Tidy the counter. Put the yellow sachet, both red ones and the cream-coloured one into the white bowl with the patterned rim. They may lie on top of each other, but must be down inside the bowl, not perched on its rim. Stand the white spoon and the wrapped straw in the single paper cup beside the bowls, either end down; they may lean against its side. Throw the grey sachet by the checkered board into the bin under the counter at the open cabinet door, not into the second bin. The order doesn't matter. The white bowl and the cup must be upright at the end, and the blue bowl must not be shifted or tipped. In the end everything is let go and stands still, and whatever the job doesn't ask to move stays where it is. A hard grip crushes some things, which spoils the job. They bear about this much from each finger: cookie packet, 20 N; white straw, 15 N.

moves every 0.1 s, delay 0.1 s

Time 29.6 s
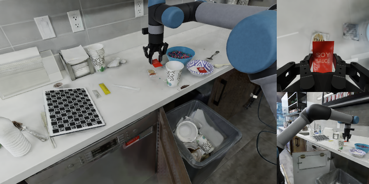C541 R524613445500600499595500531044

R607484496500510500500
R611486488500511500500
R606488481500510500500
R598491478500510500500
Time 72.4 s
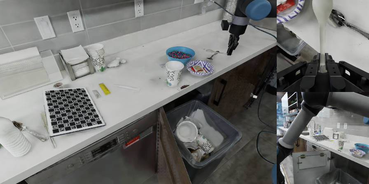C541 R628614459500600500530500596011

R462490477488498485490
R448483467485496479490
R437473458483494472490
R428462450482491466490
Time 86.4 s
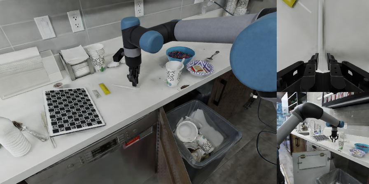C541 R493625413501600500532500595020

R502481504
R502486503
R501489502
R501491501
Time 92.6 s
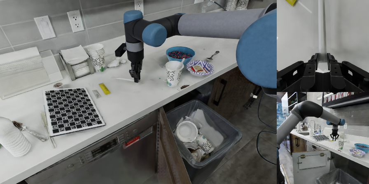C541 R495619413500600499533501595020

hold
hold
R500502500
R500503500
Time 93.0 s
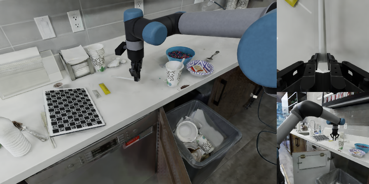C541 R495618414500600500533500595020

R500503500
R500503500
R500502500
R500502500
R500502499
R500502499
R502502499500500499500
R507500500500500496500
R515496500499499491500
R526491500499499486500
R536483499499497480500
R547475499499496475500
R555466499499494470500
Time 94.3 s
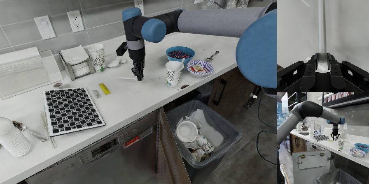C541 R502616414513599499531497595020

R563456499499492465500
R568445499498490462500
R571434499498487459500
R571424500497485458500
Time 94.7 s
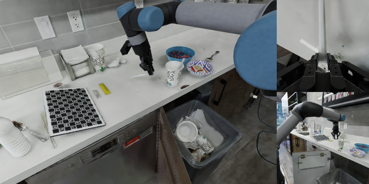C541 R518606413540591499523490597020

R569416502497483458500
R565409504496481458500
R559406506496480459500
R552405508496479461500
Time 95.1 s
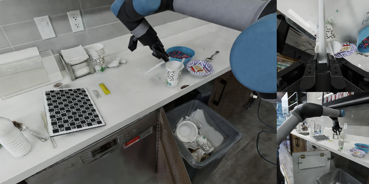C541 R532589414566575504508488599020

R544407510496479464500
R536412511495480467500
R528421511495481471500
R521431510496483475500
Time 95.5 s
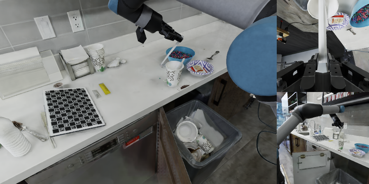C541 R544567416584552514489492599020

R515444509496485480500
R509459507497489486500
R505473505498493491500
R502484503499496495500
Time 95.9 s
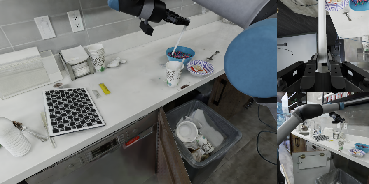C541 R549552418590536524475499597020

R500491501500498497500
R500495500
R499497500
hold
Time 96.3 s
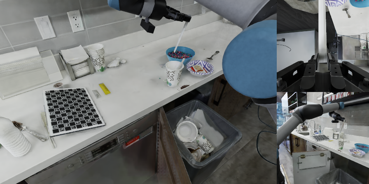C541 R549551418591534525474500596020

hold
hold
hold
hold
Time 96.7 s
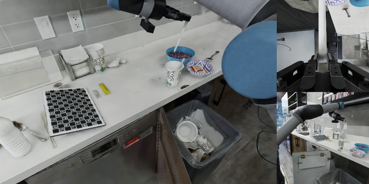C541 R549550418591534525473500596020

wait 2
R500507501
R497523504
R495546507
R494571508
R496592506
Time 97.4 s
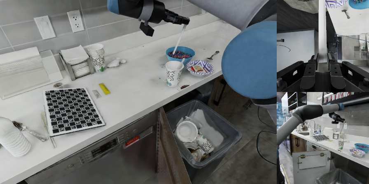C541 R548555420591534525473500596020

R499605501
R504608496
R507598491
R508577490
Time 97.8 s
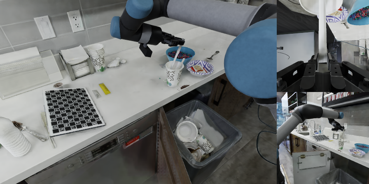C541 R547579421591534525473500596020

R507551491
R505529494
R504514496
R502505497
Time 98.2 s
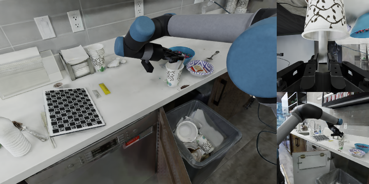C541 R548594419591534525473500596020

R502501498
R501499499
R501498499
R501498499
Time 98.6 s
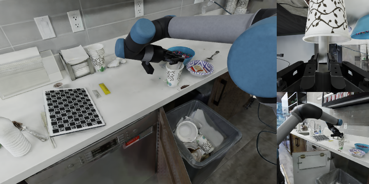C541 R549596419591534525473500596020

hold
hold
hold
hold
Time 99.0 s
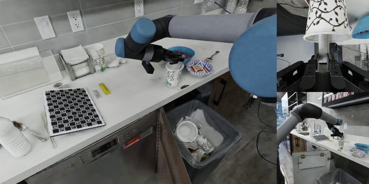C541 R549595418591534525473500596020

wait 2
R500501501500500500514
R500500501500500500514
R500500501500500500514
R500500501500500500514
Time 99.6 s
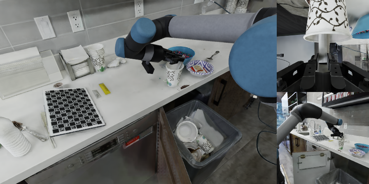C541 R549595418591534525473500596032

R497495500
R493490499
R490486498
R490486497
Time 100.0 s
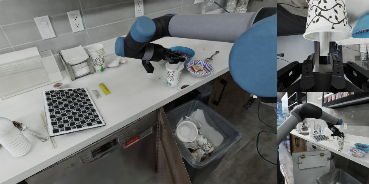C541 R548593418591534525473500596034

R490484497
R490482498
R491480498
R491479498
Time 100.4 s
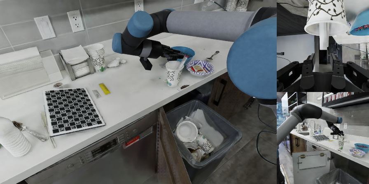C541 R546590418591534525473500596034

R491479499
R491478499
R493484499
R492484499
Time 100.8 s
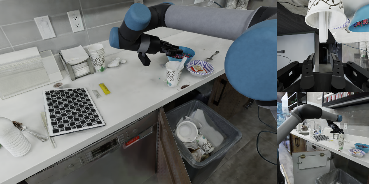C541 R545584418591534525473500596034

R492484499
R492482499
R491480499
R491479499
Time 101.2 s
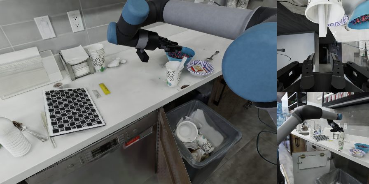C541 R543580418591534525473500596034

R491478499
R493484499
R495490499
R496495499
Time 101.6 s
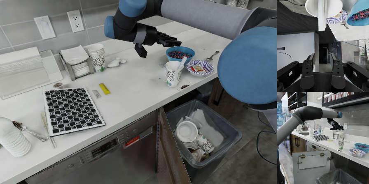C541 R541574418591534525473500596034

R497499499
R498500499
R498501499
R498501499
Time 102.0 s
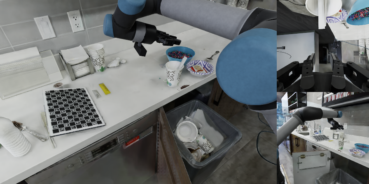C541 R541573418591534525473500596034

hold
hold
hold
hold
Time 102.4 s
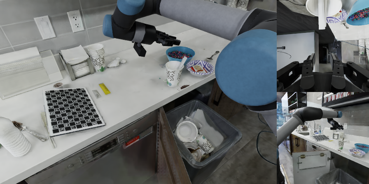C541 R540573417591534525473500596034

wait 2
R498504500501501502500
R491513498506505508500
R478528495512511516500
R461547493520519526500
R441565491526527537500
R419579491531534546500
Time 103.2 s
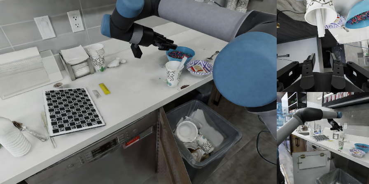C541 R536579416588542521482489598034

R396589493533540554500
R413570495526532544500
R397570498524535547500
R383566499521536550500
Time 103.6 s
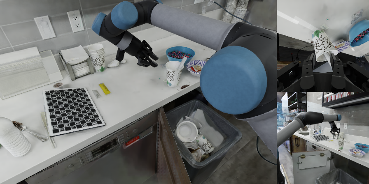C541 R516598414571569512519464591034

R404550500516529541500
R389548501514531545500
R381541500511531547500
R373534500509531549500
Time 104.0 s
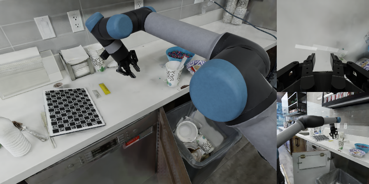C541 R491612414544589509555465576034

R399524499506524539500
R405516498504521536500
R420509497502517531500
R436505497501513525500
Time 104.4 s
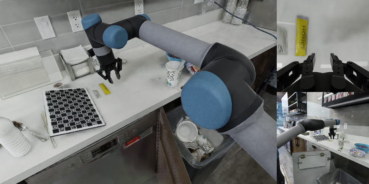C541 R465619414512599509580485559034

R456502498500509517500
R473501499500505511500
R486500500500503506500
R493500500500501503500
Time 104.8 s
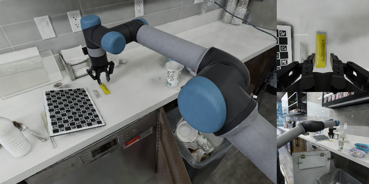C541 R452620413496600509586499551034

R497500500
hold
hold
hold
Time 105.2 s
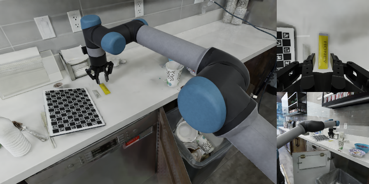C541 R451620413495599509586500551034

hold
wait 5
R500505501500500500506
R499511502500500500506
R499516503500501500506
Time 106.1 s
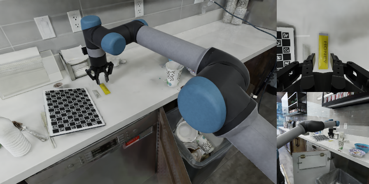C541 R451621413495599509586500551034

R499520504500501500506
R499519504
R500521503
R500521503
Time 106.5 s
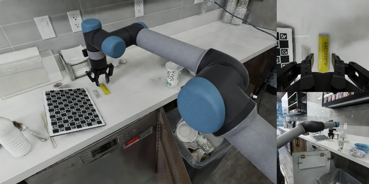C541 R451624414494599509586500550040

R501518502
R501516502
R501514502
R501511502
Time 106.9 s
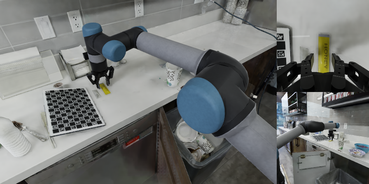C541 R451628414494599509586500550040

R501509502
R501508502
R501507502
R501506502
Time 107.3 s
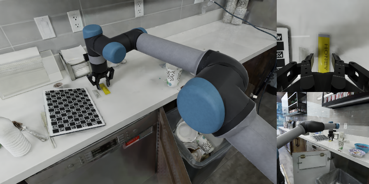C541 R451629414494599509586500550040

R501506502
R501505502
R501504501
R501503501500500500485
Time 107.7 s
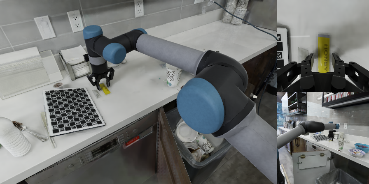C541 R451630414495599509587500550040

R501501501500500500485
R501500500500500500485
hold
R502496498
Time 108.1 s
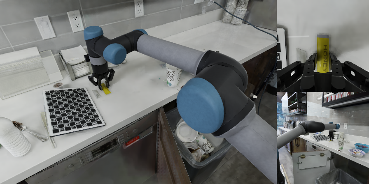C541 R451631415495599509587500550026

R501497497
R501497497
R501497498
R500495498
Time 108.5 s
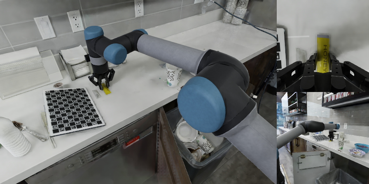C541 R451631415495599509587500550025

R500494498
R502488499
R504483500
R505477502
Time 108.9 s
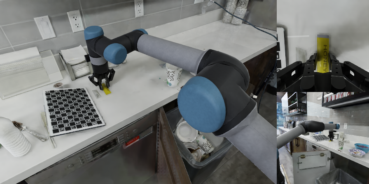C541 R452631415495599509587500550025

R506473503
R505471503
R504475502
R502479501
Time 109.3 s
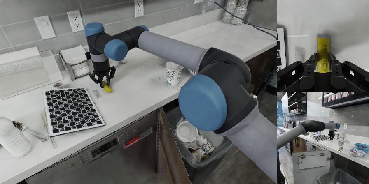C541 R453627415496600508587500550025

R501484501
R500487500
R499488500
R499489500
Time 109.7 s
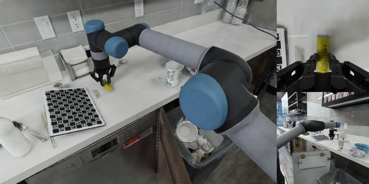C541 R454625416496600508587500550025

R498490499
R499492499
R499495499
hold
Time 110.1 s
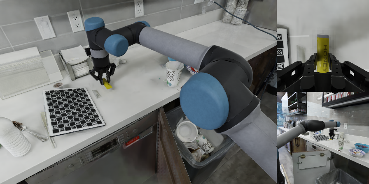C541 R454623416495599509587500550025

hold
R500502500
R500503500
R500503500
R500503500
R500503500
R500503500
R500503500
R500503500
R505501504
R520498517500502499500
R544492535500504499500
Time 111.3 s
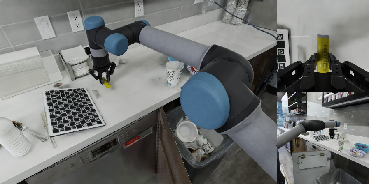C541 R454622416494599509587500550025

R574484555500507500500
R606477572500509500500
R592479560500508500500
R615476565500510500500
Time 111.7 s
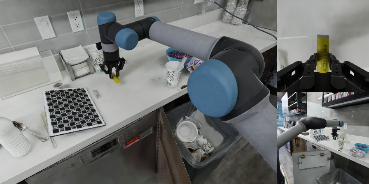C541 R469620427496600509589500546025

R587481547500507500500
R614478550500509500500
R641477550500511501500
R619480539500510501500
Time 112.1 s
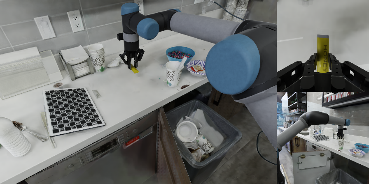C541 R493616440497600509592500540025

R643480535501511501500
R607484522501509500500
R627485516501510500500
R642486507501511500500
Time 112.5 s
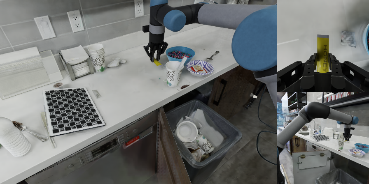C541 R524612449497600509595500532025

R617488503500509500500
R627490495500510500500
R624492486500510500500
R621494480501510500500
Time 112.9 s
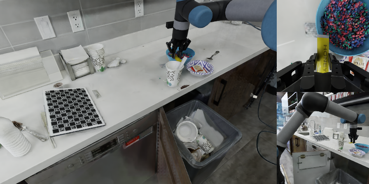C541 R554610450498600509597500524025

R609495477501510501500
R584496479501508501500
R555497484501505501500
R532497490500503500500
